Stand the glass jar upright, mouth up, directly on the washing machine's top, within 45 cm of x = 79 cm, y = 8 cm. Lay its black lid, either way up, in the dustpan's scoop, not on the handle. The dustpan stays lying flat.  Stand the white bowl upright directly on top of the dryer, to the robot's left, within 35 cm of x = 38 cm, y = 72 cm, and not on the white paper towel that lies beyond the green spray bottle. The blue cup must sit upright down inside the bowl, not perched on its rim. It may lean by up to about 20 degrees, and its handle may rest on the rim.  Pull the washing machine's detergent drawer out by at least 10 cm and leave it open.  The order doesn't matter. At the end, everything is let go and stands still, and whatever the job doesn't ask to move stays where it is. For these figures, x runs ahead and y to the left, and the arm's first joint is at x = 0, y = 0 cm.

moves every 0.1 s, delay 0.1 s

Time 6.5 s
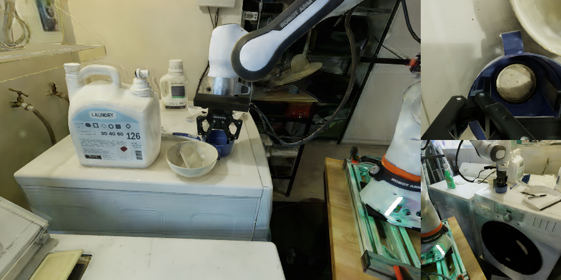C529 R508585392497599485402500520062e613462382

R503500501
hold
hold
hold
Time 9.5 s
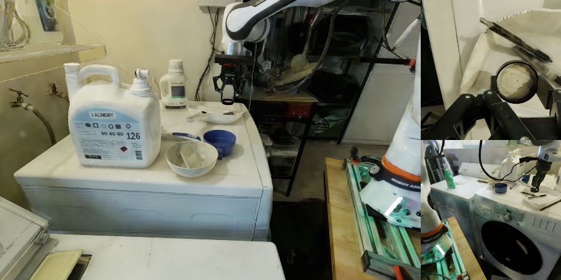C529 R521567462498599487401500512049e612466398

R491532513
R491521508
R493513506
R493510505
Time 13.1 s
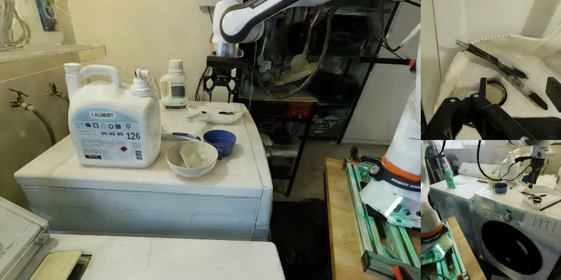C529 R511564451499600497400499501071e612465394

R498478416521493500500
R496484418522492501500
R493489418522492503500
R491492418521492504500
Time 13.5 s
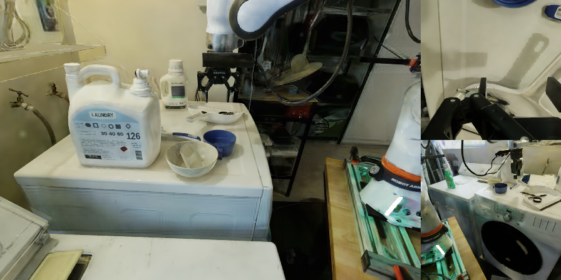C529 R507556424500599515400502491071e619460382

R489494419521492505500
R487496419521491506500
R486500420521491507500
R485503420520491507500
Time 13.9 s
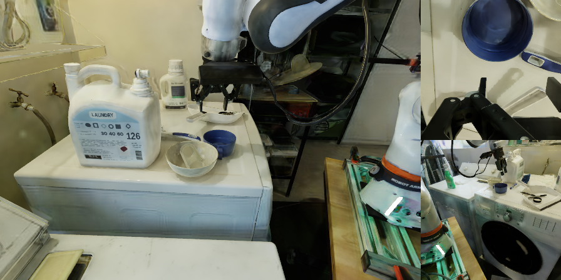C529 R503555397495594534402502481071e621458375

R485509420520491506500
R482515421520491506500
R479525429519492506500
R476532438517493507500
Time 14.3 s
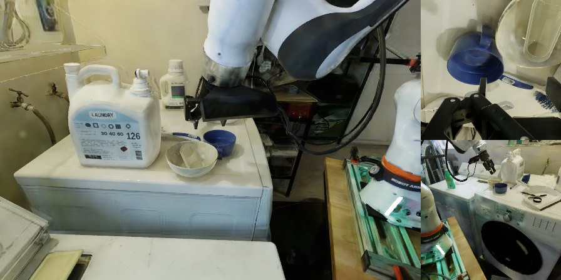C529 R500557372486585550404501471071e618460370

R476535462512495506500
R477535483508497505500
R481523497505499503500
R484511501503500503500
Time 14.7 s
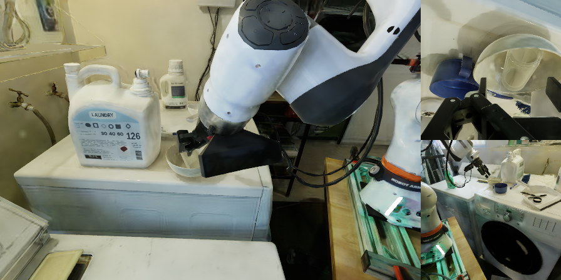C529 R497566360480579558406502465071e610463367

R487502499502500503500
R490498498502500503500
R493497498502500503500
R494498498502499503500
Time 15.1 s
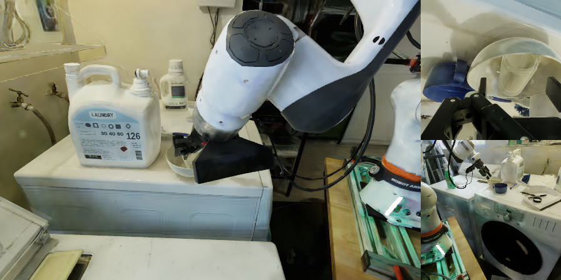C529 R495569361480578559406502466071e606465367

R495500497502499502500
R497501497
R498502498
hold
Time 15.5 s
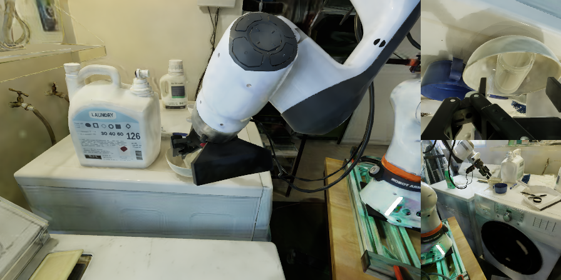C529 R494568360478577560406501465071e606465367

hold
hold
hold
hold
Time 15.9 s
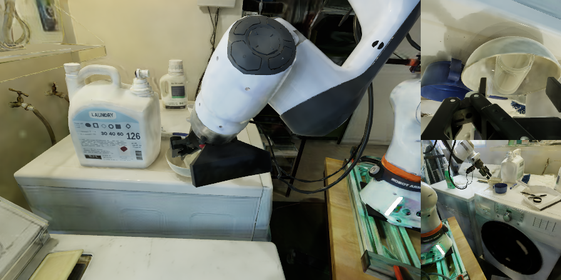C529 R493569360478577560406500465071e605466367

hold
R497507506500501500500
R494516512500502500500
R492523517
R490527518
R491524514
R491519509
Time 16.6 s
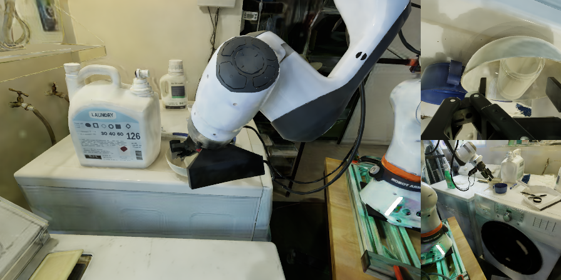C529 R492574365480576562406502467071e602467367

R492513505
R493509503497500502500
R495507501497500502500
R496506501497499502500
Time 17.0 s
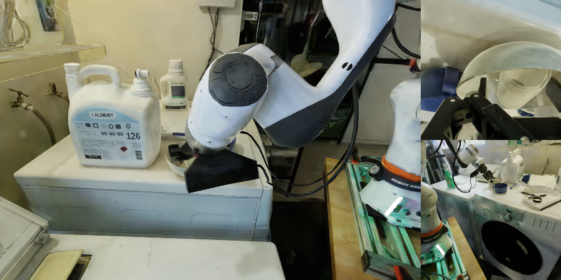C529 R491577368480575563405502468071e600469368

R497505500497499501500
R497504500497499501500
R497504500497499501500
R497504500497499501500
R497504500497499501500
